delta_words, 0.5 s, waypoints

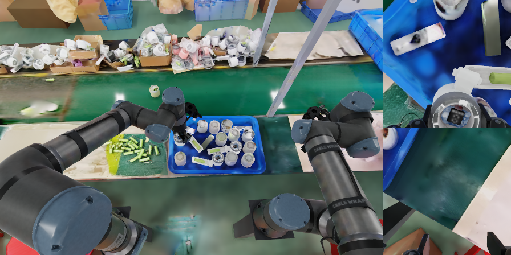R 493 802 380, 0 100 0, 84 0 55, 71. L -73 853 455, 1 100 0, 71 0 -70, 57. Camera 975, -2 86 51, 100 2 0

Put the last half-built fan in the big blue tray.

R right 0 open 1 L right 3 down 1 near 5 tipaway 0 close 18
